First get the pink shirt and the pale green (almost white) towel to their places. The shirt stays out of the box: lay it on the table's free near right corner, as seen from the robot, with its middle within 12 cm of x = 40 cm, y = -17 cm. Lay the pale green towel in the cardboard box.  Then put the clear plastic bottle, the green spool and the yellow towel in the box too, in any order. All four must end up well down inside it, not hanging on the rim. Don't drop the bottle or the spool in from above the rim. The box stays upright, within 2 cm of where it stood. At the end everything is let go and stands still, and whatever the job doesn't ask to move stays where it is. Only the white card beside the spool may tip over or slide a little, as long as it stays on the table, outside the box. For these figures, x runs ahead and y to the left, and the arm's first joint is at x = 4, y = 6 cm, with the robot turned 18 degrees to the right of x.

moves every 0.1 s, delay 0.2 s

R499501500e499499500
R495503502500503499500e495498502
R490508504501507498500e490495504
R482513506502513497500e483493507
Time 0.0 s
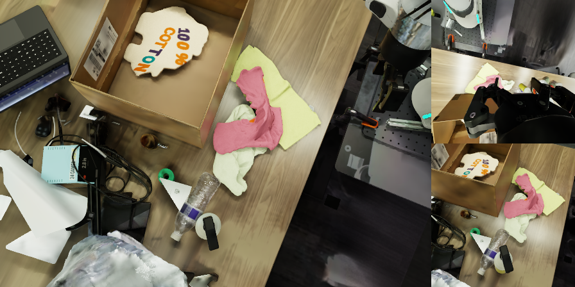C579 R581673314505596473483474405087e698604337

R474519509502517496500e475490510
R467525511503521495500e467488513
R463531512504525494500e460487514
R459536513505528493500e454487515
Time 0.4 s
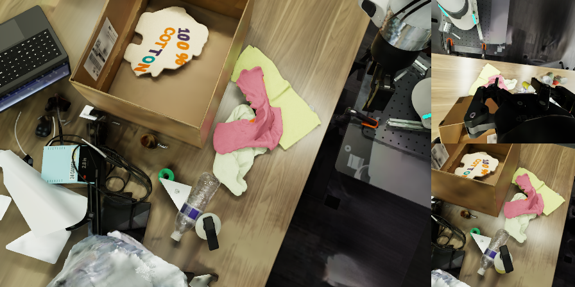C579 R577677315504596473471476407087e694603338

R456541513506530493500e448488514
R454545513506532493500e443489513
R453550512507533493500e439491512
R453553512507534493500e435494510
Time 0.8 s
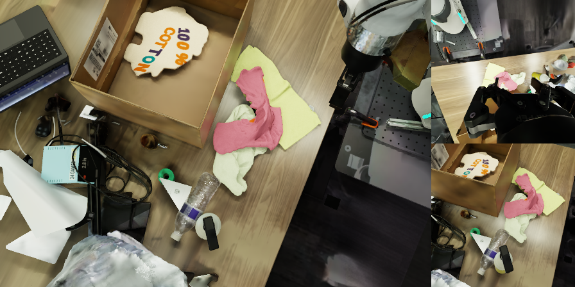C579 R567688319504597476446482418087e682599341

R453557511508535493500e433498507
R455559511508535494500e432501504
R457561510509535495500e432505501
R460562510509534496500e434508498
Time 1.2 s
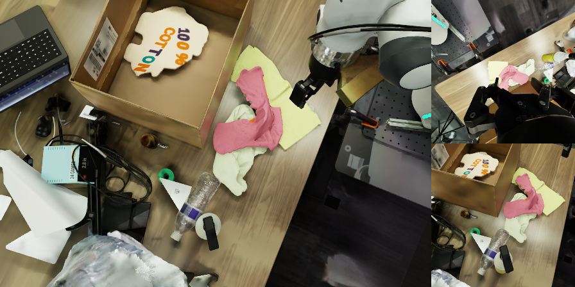C579 R557702322503598481423490437087e669597343

R464562509509532497500e437511496
R467560509509530498500e440514494
R470557508508528499500e445516493
R474553507508526500500e450517491
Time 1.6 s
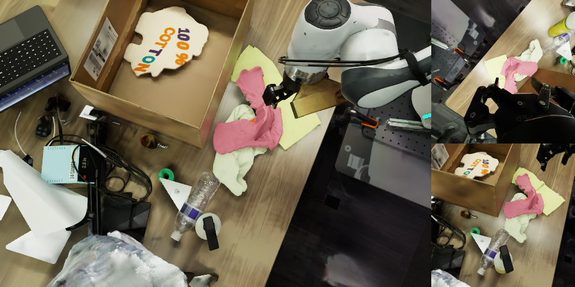C579 R547721325503599488406499466087e651599343

R477547506507523501500e456517490
R480541506507520501500e462516490
R483533505506517502500e469514491
R485525505505513502500e476512493
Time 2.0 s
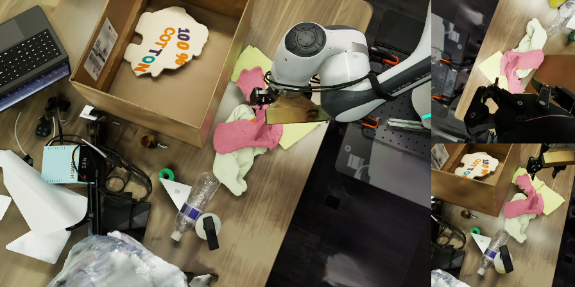C579 R541739327502600495400502495087e635603341

R487516504503509502500e484508495
R489507503502506502500e490505497
R491501502502503502500
R492498502502502502500
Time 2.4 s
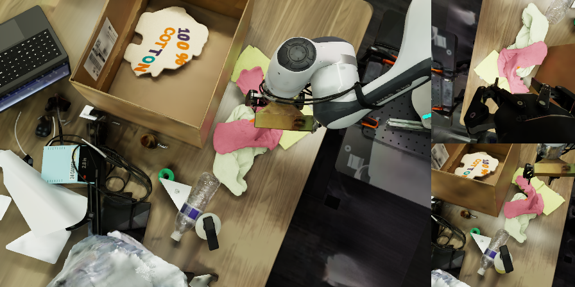C579 R540747328502600499400502506087e629606339

R493498501
R493498502
R495499501
R496500501
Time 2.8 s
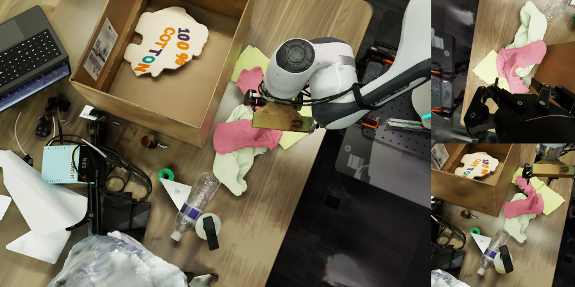C579 R539748328501600499400501509087e628607339

R498501501
hold
hold
hold
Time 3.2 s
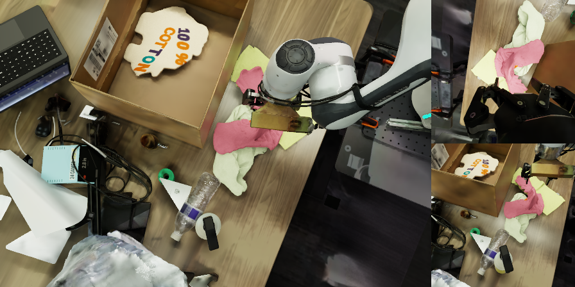C579 R537747329500600500400500509087e628607338

hold
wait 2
R501514500
R501529501499499500500
R502538501
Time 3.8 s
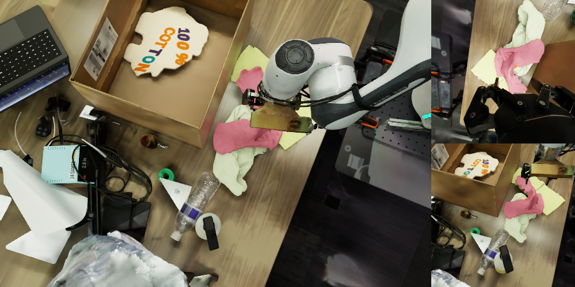C579 R537748329500600500400500509087e627607338

R503547501
R503548501
R503544500498498499500
R501530499
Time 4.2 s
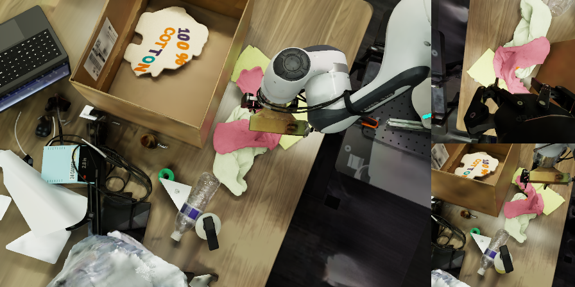C579 R537758329499600501400499509087e621611337

R499524499497499499500
R498519498497499500500
R498518498497500500500
R499514497497500500500
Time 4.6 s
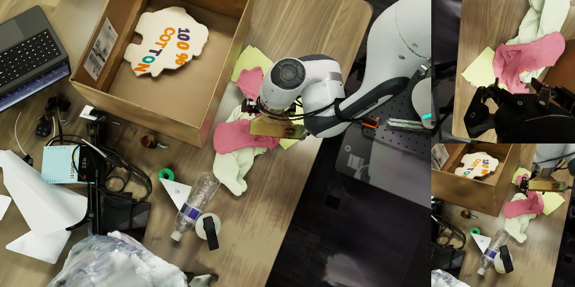C579 R538768330500600502400500508087e615616335

R499513497497500499500
R499511497497500499500
R499510497497500500500
R499510497497500500500
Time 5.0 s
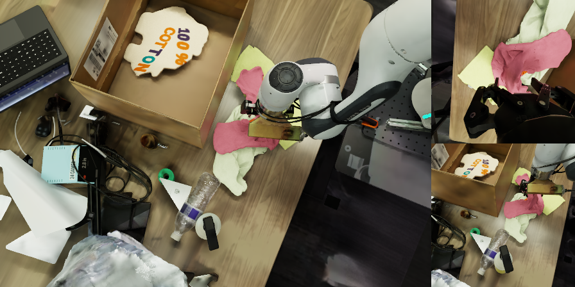C579 R538772330500600503400500508087e612618335

R500511497496500500500
R500511497496500500500
R500508498497500500500
R500505498497500500500
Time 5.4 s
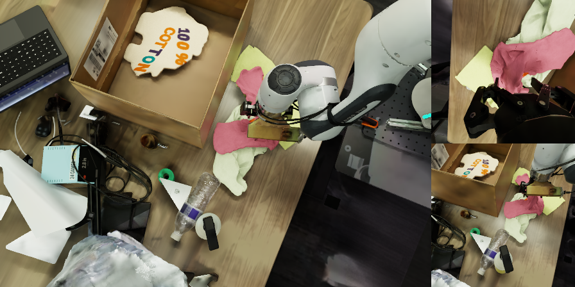C579 R538775330500600502400500508087e610620334

R500503497497500500500
R499501497497500500500
R500500497497500499500
R500500497497500499500
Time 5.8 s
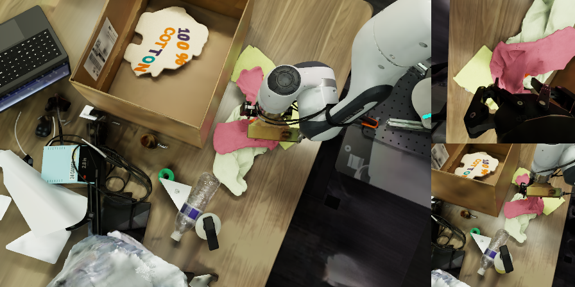C579 R538777330500600502400500508087e609621334

hold
hold
hold
hold
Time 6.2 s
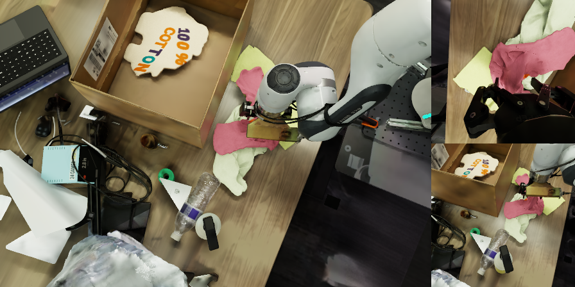C579 R538777329500600500400500508087e609621335

hold
hold
hold
hold
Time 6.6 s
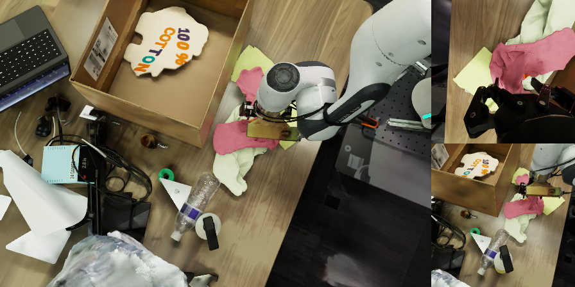C579 R538777329500600500400500508087e608622335

hold
R501500500500500500460
R501500500500500500460
R501500500500500500460
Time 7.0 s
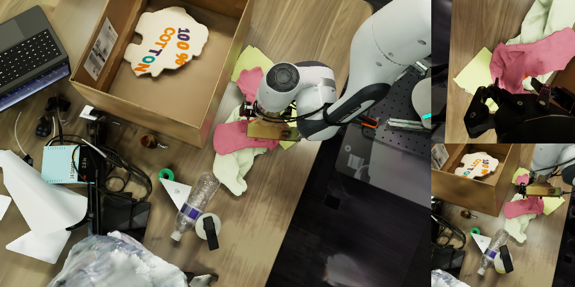C579 R538777329501600500400501508087e608622335

R500500501500500500460
R501500501500500500460
R502500501500500500460
R504501501500500500460
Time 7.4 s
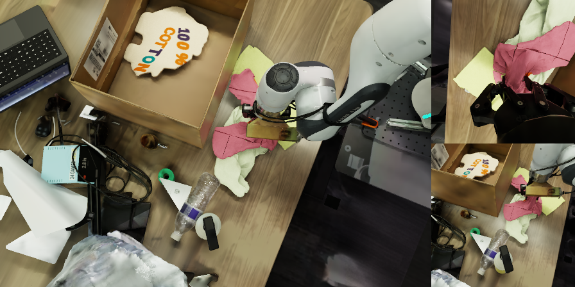C579 R537777329501600499400501508056e608622335

R504502501500500499460
R506503501500500499460
R507504501500500499460
R507504501500500499460
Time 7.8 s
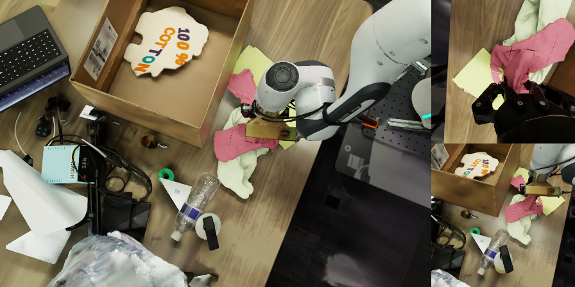C579 R536776329500600499400500508048e609621335

R506504501500500499460
R506504501
R505504501
R505504501
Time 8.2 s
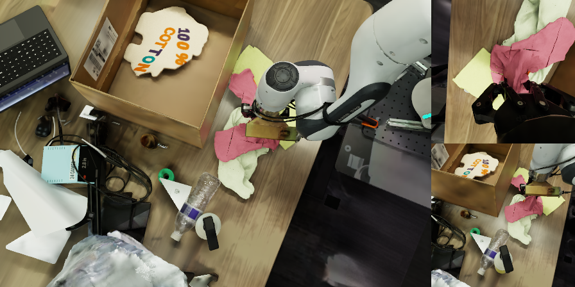C579 R536776329500600499400500508047e609621335

R505504501
R499480501
R493456501
R490433504
R485414507500499501460
R486427507500499502460
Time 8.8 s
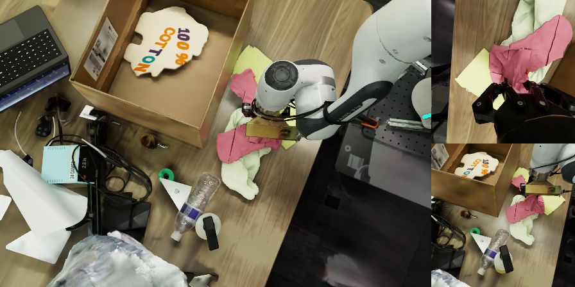C579 R537775329501600499400501508046e610620336

R493425514501499502466
R501426521501500502473
R512424532501500502477
R521421541502500503477
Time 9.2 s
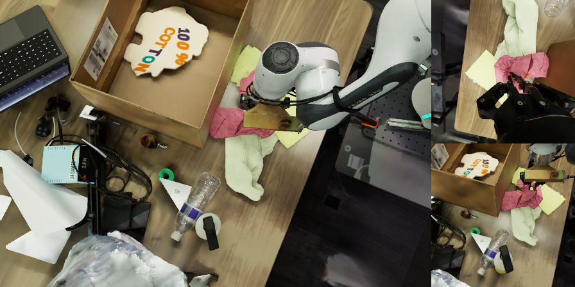C579 R534754330503600498400503508023e621611338

R520439534502499503477
R526441535502499503490
R530441537502499503490
R533436542503499503490
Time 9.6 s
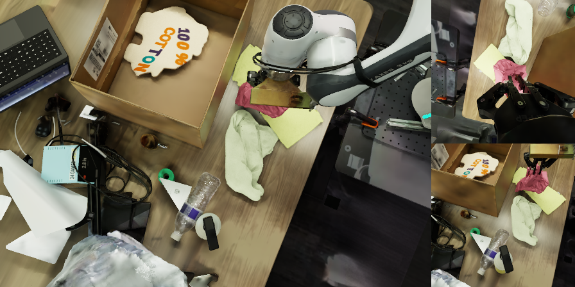C579 R537739338503600497400503509022e633604342

R536430547503499503490
R527444536502500504490
R528444536502500504490
R530444537502500503490
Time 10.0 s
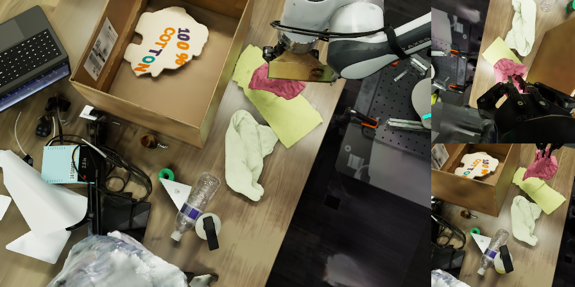C579 R547723350504600497400504508022e649599346

R523456530503499503490
R514467522503500503490
R506480512503500503490
R502489508503500503490
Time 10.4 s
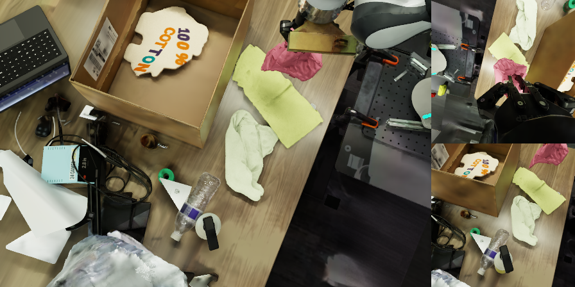C579 R554710359503600496400504508022e662598349

R499492507503500502490
R498492508503500503490
R497491507503500503490
R497492505502501503490
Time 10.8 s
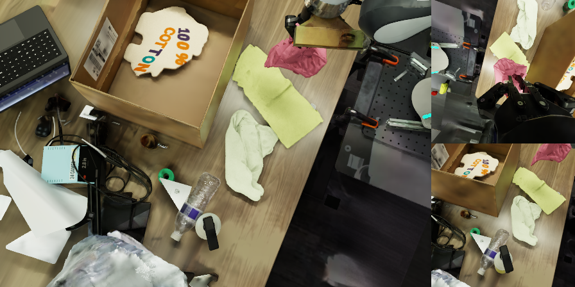C579 R556709359503600497400503507022e665597349

R498494502
R498498500
R499501499
R499503498
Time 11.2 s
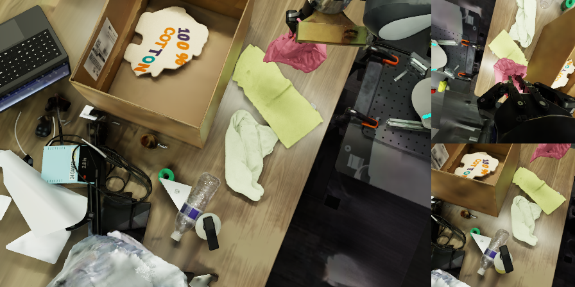C579 R555706362501600499400501507022e667597349

R499503498
R498502499
R498501499
hold
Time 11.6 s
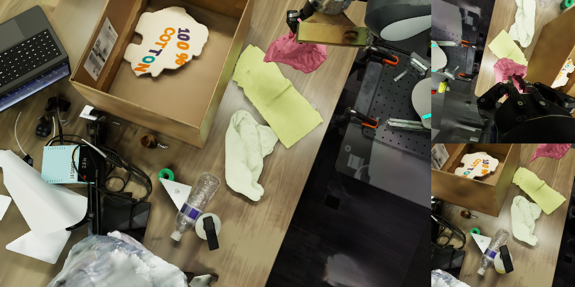C579 R556706361501600499400501508022e667598349

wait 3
R499506504e495500500
R498520512499499500490e486500499
R499541525498498500490e473500499
R503566541497497500490e458502501
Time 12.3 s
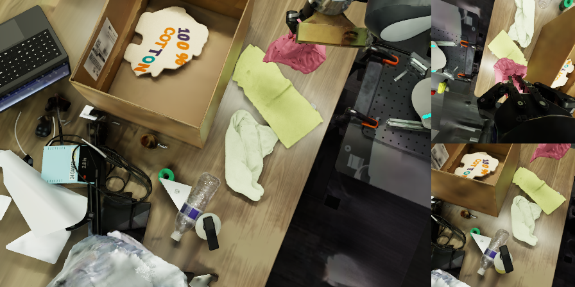C579 R555707361500600499400500508022e667598349

R511587556496497500490e444505505
R523602567495498500490e435509513
R538610572496499500490e430515522
R553610573498500500490e431520532
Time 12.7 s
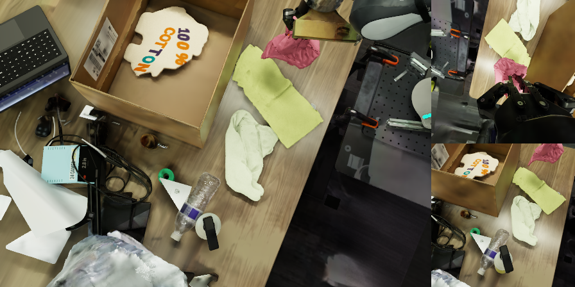C579 R557724373498600498400499507022e658598350

R541578551e451517526
R549572545500500500490e457520531
R554566538500500500490e463522535
R564565535501500499490e467524538
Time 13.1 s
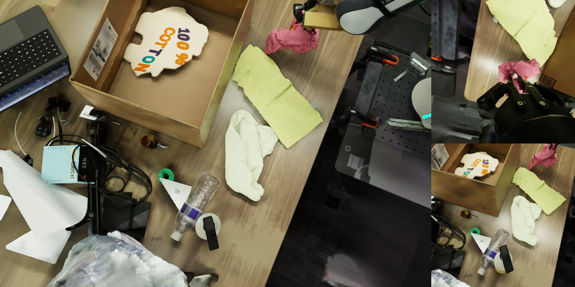C579 R571753394499600498400499508022e641602357

R565558530501500498490e472523538
R550543520e480519530
R528526508e488513519
R511514500499499500484
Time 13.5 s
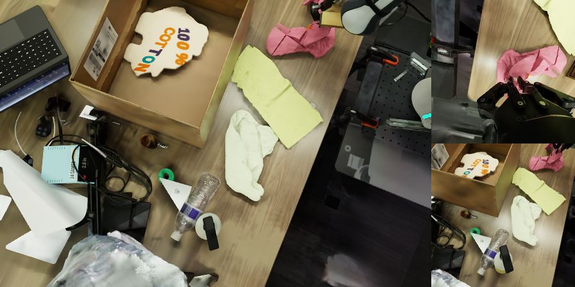C579 R588769406499600500400499508018e632608365

R506509496499499499488
R506509496499500499488
R506509496499500499488
R506509496
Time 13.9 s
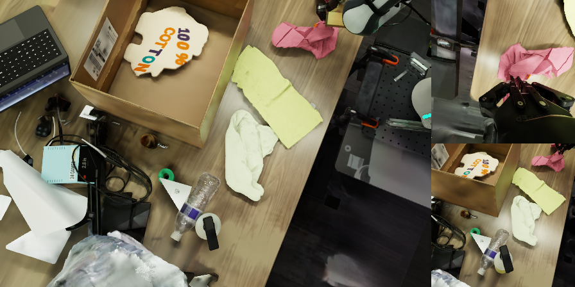C579 R592772408499600501400499508012e631609368

R506509496
R506509496
R506509496
R506509496
R506509496
R506509496
R506509496
R506509496
R508509494498500498540
R510509493497499498540
R510493493497499498540
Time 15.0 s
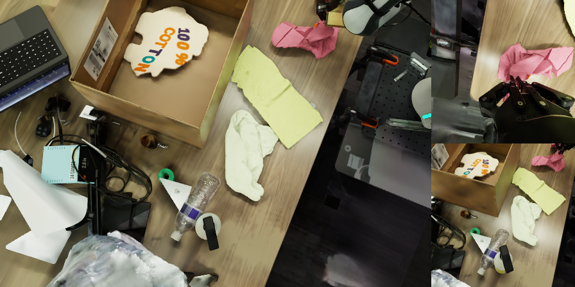C579 R592772408499600502400499508013e631609368

R509475493497499498540
R502453489497500499540
R495435482496500501540
R484431466495502506536
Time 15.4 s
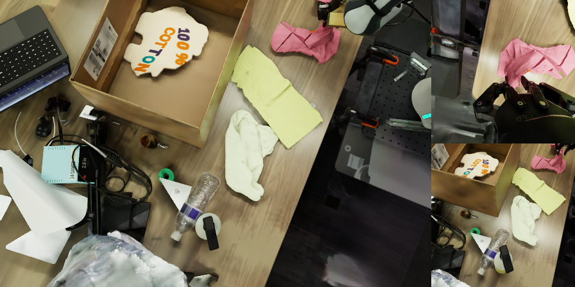C579 R593771408501600501400501508046e633608366

R478434454494502511527
R474443444494503513517
R472450440493503513508
R470454437493504513500
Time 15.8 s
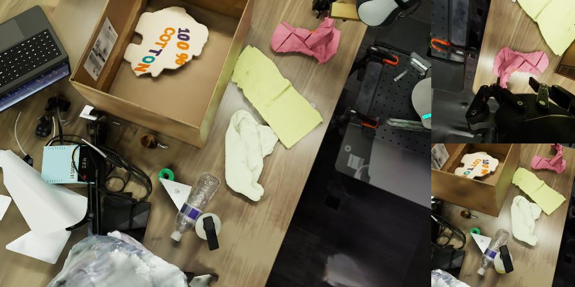C579 R587756404496600500400496508079e646601359

R468456438492503513500
R480468455494503509500
R492480472495502505500
R502491486496502502500
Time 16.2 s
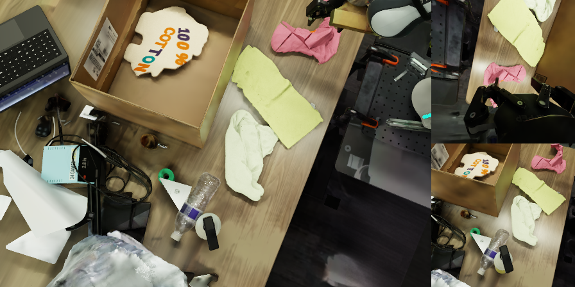C579 R575741386481598497402481510087e661598351

R505497492496502500500
R505499494496501499500
R504499495496501499500
R503498496
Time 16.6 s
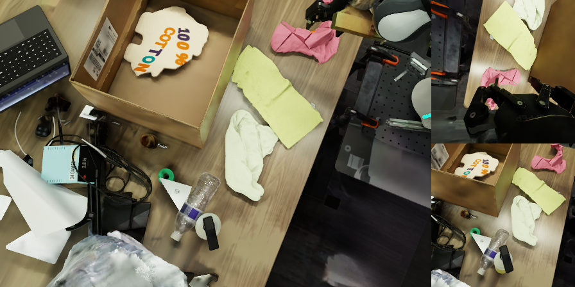C579 R574737382477597496403478511087e666597349

R501497497
R500498499
hold
hold
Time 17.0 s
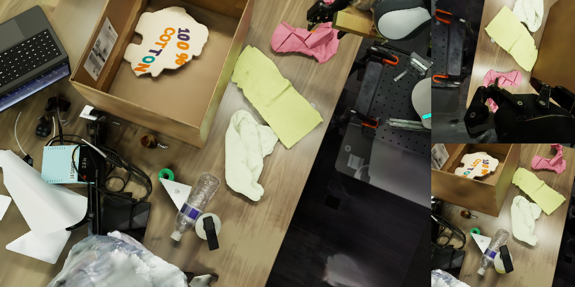C579 R575737381478597493403479514087e667597349

R500500502
R500501502
R500500502
hold
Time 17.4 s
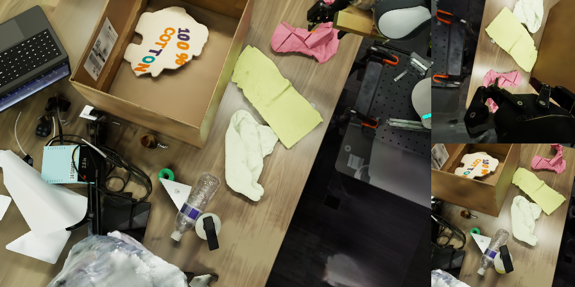C579 R575737380478597492403479513087e668597349

hold
hold
hold
R494500498e494500501
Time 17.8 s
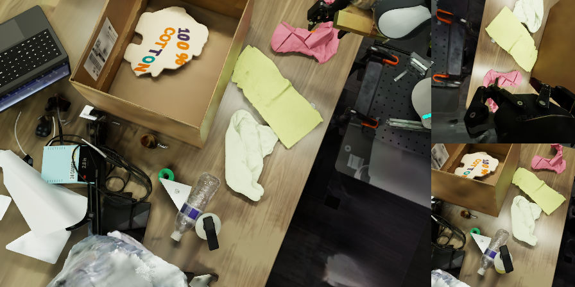C579 R575737381478597492403479513087e667597349

R479500492500498498500e482500503
R457501480500496496500e463502505
R431505463501495493500e439505506
R410513441502494491500e415510502
R397524418503492488500e397519493
R422527436503494490500e414518494
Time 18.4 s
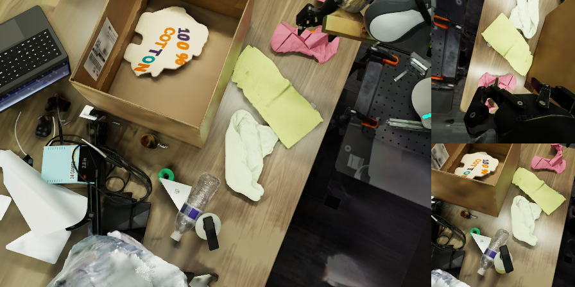C579 R567735376479597491403480509087e664597349

R422536423504494490500e409526484
R425542410506494490500e409535470
R426547388507493490500e410544456
R444539414507495493500e431537462
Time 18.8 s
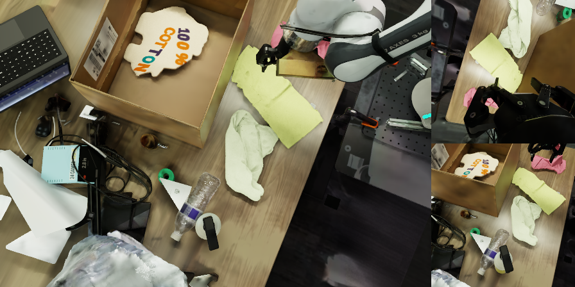C579 R541739349489599490401489499087e640602345

R454543410507495494500e438542456
R465543416508496494500e448542456
R472539420508497495500e457541457
R478532435507498497500e467535464
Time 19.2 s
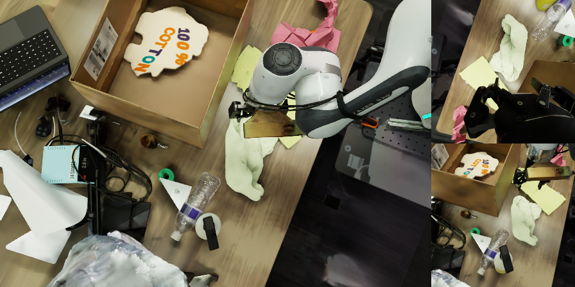C579 R527748318497600493400496491087e622611335

R484524463506499499500e478525475
R489515487505500500500
R492509502504501500500
R494505506504501501500
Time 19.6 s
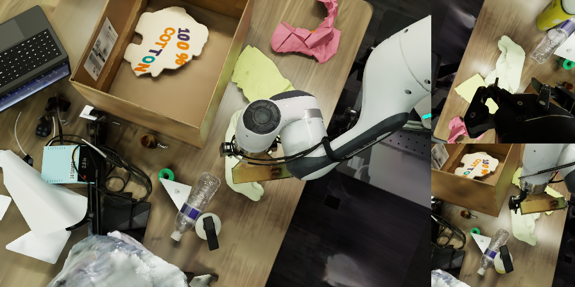C579 R523756297501600497401500488087e614619325

R496504505504501501500
R497504504504501501500
R498505502503501500500
R499504500
